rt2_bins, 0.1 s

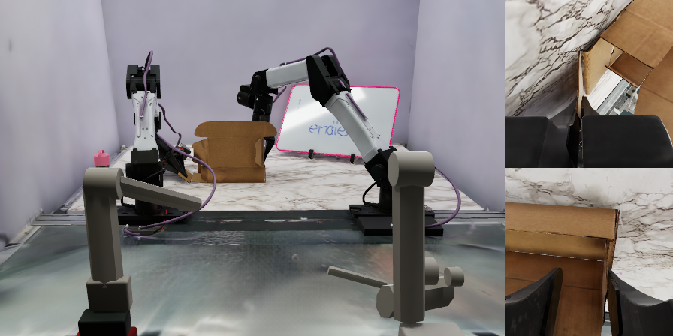R 333 31 68, 4 15 -99, 0 -99 -15, 45. L 318 258 18, -24 -74 -63, 1 -65 76, 1. Camera -1078 50 461, 96 -1 -29, -1 -100 0

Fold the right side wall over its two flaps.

0 129 128 133 133 128 128 126 128 128 128 128 128 128 255
